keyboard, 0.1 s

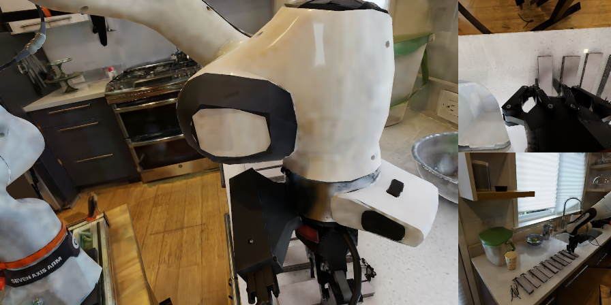R 74 352 205, 0 100 -1, -3 1 100, 44. Camera 369, -8 49 87, 99 17 0

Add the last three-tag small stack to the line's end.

> r8 z6
